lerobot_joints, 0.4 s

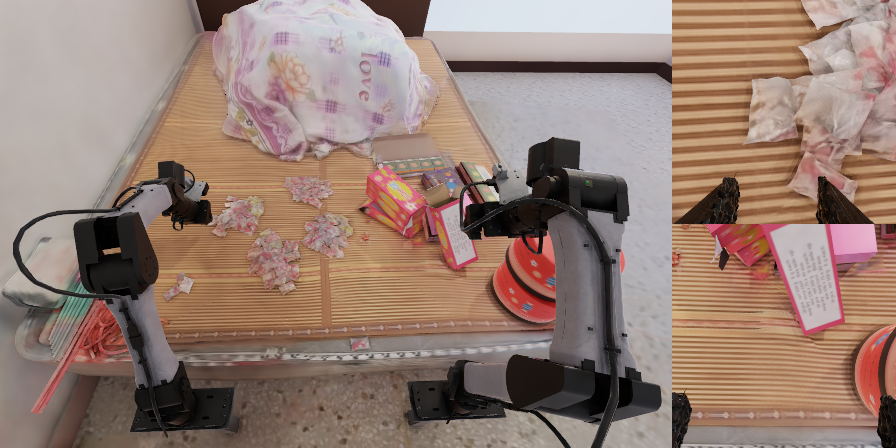R joints -13 77 99 -85 -5 -13, 273 -354 310, 47 -1 -88, 1 -100 2, 94. L joints 9 124 98 -40 7 10, 509 369 63, 41 -7 -91, -6 -100 5, 39. Camera -102 -9 801, 62 -4 -78, -3 -100 2
{"right_j1.pos": -13.0, "right_j2.pos": 76.9, "right_j3.pos": 99.0, "right_j4.pos": -84.6, "right_j5.pos": -5.1, "right_j6.pos": -12.8, "right_grip.pos": 100, "left_j1.pos": 8.9, "left_j2.pos": 124.1, "left_j3.pos": 98.0, "left_j4.pos": -40.0, "left_j5.pos": 7.3, "left_j6.pos": 10.0, "left_grip.pos": 42}

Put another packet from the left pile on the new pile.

{"right_j1.pos": -13.0, "right_j2.pos": 76.9, "right_j3.pos": 99.0, "right_j4.pos": -84.6, "right_j5.pos": -5.1, "right_j6.pos": -12.8, "right_grip.pos": 100, "left_j1.pos": 7.7, "left_j2.pos": 129.2, "left_j3.pos": 108.0, "left_j4.pos": -42.5, "left_j5.pos": 4.4, "left_j6.pos": 6.6, "left_grip.pos": 41}
